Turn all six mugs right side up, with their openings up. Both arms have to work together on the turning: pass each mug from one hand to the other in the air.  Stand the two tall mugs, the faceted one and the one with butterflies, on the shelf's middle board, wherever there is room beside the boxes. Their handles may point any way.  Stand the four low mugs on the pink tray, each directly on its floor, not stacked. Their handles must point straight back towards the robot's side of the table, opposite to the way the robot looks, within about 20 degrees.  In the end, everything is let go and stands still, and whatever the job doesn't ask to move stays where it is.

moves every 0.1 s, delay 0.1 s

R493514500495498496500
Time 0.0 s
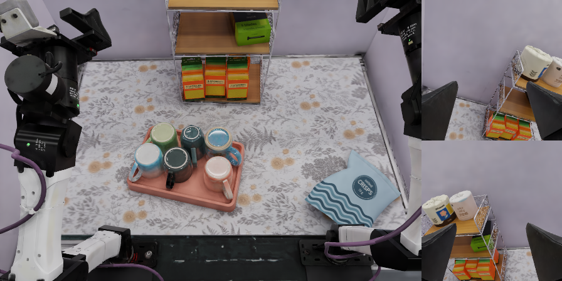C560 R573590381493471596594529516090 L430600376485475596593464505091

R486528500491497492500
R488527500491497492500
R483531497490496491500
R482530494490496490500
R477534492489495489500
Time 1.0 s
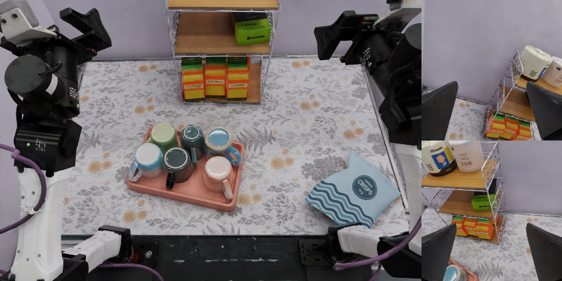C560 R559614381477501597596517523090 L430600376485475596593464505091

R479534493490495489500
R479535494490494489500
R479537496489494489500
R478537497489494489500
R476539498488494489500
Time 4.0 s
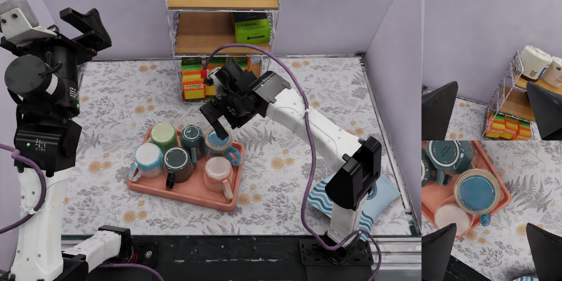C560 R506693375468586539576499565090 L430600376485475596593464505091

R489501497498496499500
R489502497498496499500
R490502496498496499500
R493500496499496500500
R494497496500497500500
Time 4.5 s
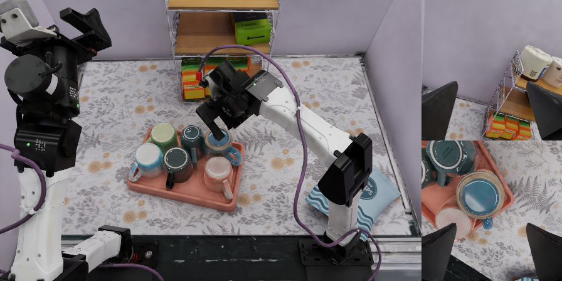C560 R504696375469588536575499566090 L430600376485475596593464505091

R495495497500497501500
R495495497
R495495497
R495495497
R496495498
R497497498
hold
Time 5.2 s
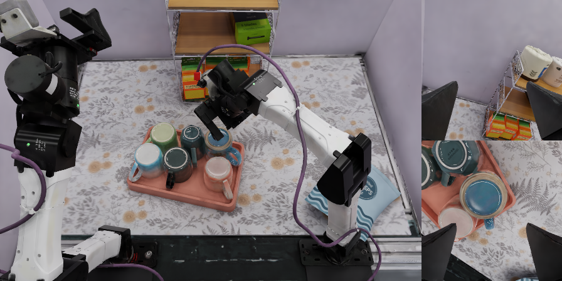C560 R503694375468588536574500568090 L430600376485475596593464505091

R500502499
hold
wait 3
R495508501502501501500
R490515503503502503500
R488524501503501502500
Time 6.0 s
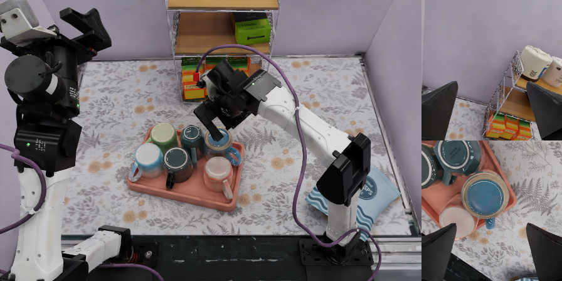C560 R502696374467588535573500569090 L430600376485475596593464505091

R488526500503501503500
R491522502504502504500
R494520504504503504500
R497518505504503504500
R497515506504504505500
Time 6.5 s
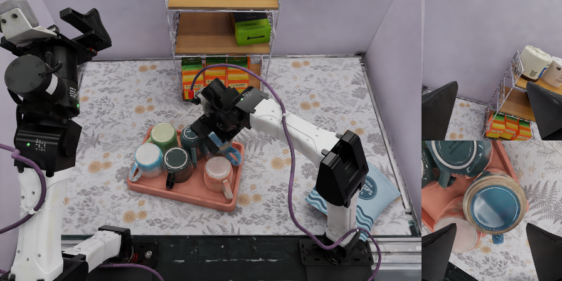C560 R500710372469590531571500571090 L430600376485475596593464505091

R497507506505504505500
R496505507504504505500
R494502509504504504500
R494504509504503504500
R495507508503503503500
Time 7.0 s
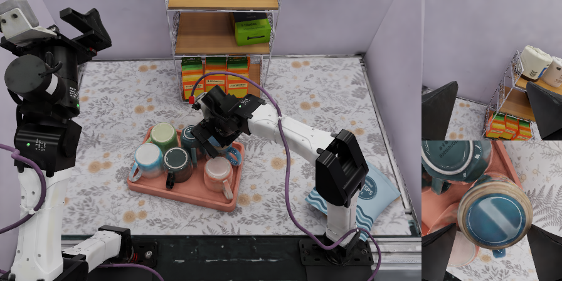C560 R499715373468589532571500571090 L430600376485475596593464505091

R496511508502503502500
R496512507501503501500
R497514507500503501500
R497515506500503500500
R498514505500503500500
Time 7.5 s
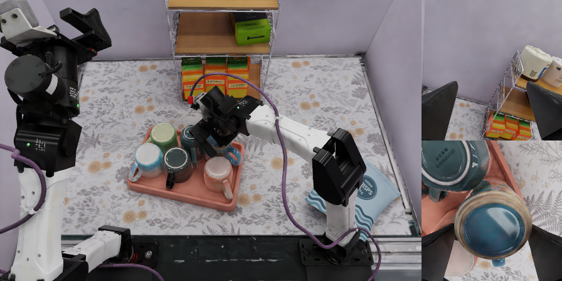C560 R498717375467588534571499570090 L430600376485475596593464505091

R499511504500503501500
R499507503500503501500
R500505502500503501500
R500505502500503501500
R500505502500503501500
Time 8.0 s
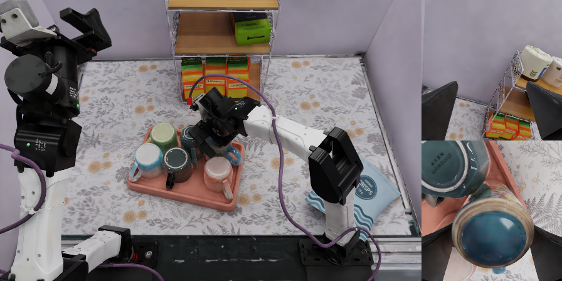C560 R497719375468588534571499570090 L430600376485475596593464505091

R500505502500503501500
R501504502
R501504502
R501502501
R501502501
hold
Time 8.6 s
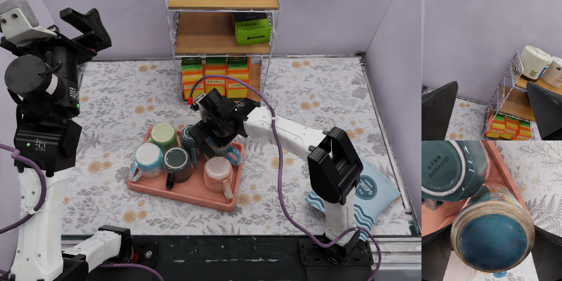C560 R497720376467588535573500569090 L430600376485475596593464505091

hold
hold
hold
hold
hold
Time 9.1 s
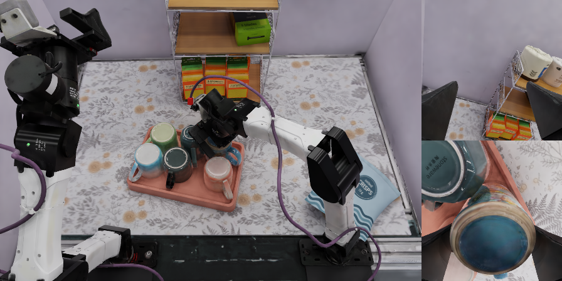C560 R497721376468588535573500568090 L430600376485475596593464505091

R500499499500500500460 L500500500500500500469
R501499499500500500460 L500500500500500500469
R500499499500499500460 L500500500500500500478
R501499500500500500460
R500499499500499500460
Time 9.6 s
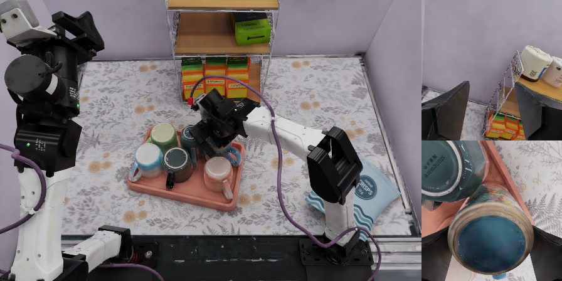C560 R497721376468588535573500568086 L430600376485475596593464505060

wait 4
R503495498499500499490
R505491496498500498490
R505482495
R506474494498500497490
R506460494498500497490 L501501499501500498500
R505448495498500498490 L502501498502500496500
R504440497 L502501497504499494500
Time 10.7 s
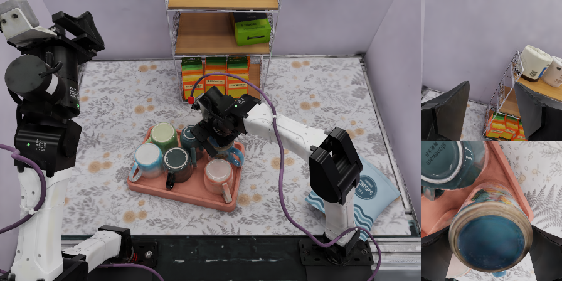C560 R499716374471590532573500568082 L431600376485475596593464505060

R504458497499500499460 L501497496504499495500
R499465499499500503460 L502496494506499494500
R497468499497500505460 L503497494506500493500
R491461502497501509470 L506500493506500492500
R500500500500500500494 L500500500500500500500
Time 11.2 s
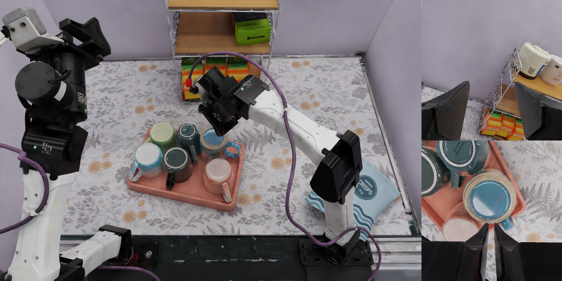C560 R497699374466588532573503569003 L433604376485475596592461504060

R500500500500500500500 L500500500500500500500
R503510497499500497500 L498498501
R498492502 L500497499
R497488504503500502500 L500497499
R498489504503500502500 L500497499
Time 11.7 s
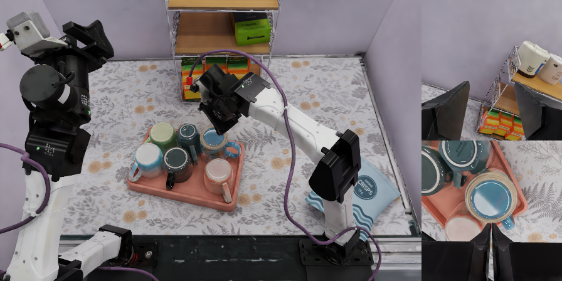C560 R497700374466589530573504569000 L434605376485476596591460504060

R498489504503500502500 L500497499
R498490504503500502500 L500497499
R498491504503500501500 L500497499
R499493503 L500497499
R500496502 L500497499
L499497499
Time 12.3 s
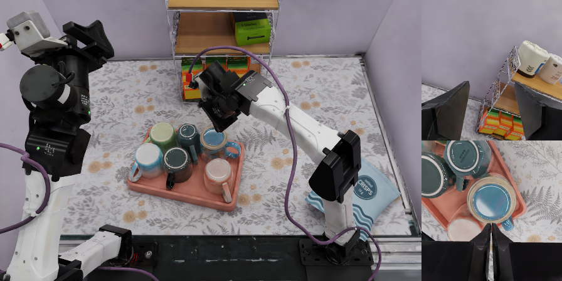C560 R496697375464588532572505569000 L434605376485476596591460504060

R502502499 L499497499
R501502499 L499498499
R501502499
R501502499
R501502499
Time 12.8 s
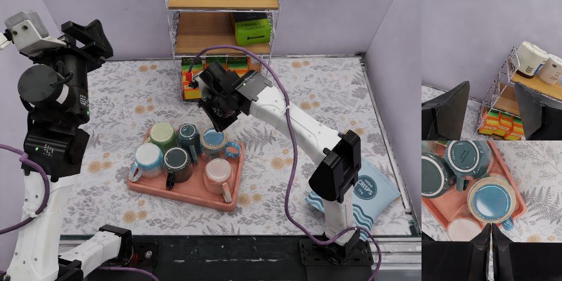C560 R496697375464588532572505569000 L434604375485475596591460504060

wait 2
R499501501502498500540
R497500502504495500540
R498501500505492499540
R498502499505491499540
R498500499504493500540
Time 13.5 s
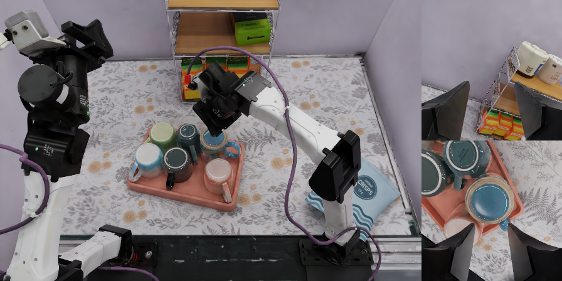C560 R497698375465588532570502572049 L434604375485475596591460504060

R498496500504495501534
R497492501504497503513
R498492501503498503506
R498492500503499503500
R498492500502499503500
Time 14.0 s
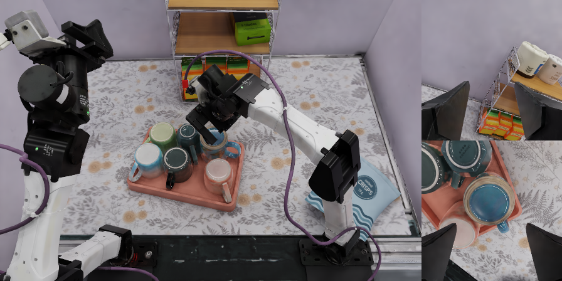C560 R497699375465588532566499575089 L434604375485475596591460504060

R498492500502500503500
R498494500502500503500
R498497499
hold
hold
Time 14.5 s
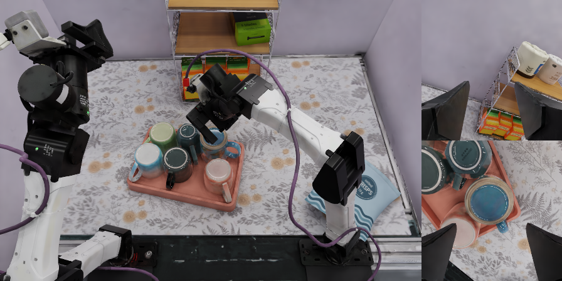C560 R496697375463586534566499575089 L434604375485475596591460504060

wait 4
R500502500
R501502500
R500502500
hold
R499517501500500501500
R497531502502500502500
R497532502502500503500
